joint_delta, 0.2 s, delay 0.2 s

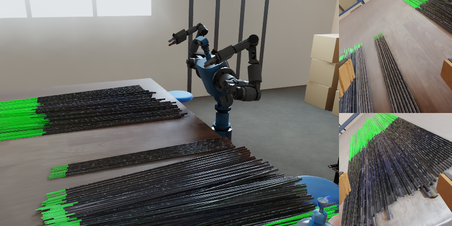R joints 122 6 -115 -68 -119 -108, 298 -490 430, 89 3 -45, -23 -83 -51, 68. L joints -120 6 -115 -109 116 -8, 336 496 439, 90 -2 -43, -22 -89 -41, 68. Base. Camera 942 2085 770, -23 -91 -34, -97 24 0

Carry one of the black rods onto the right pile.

B516488497
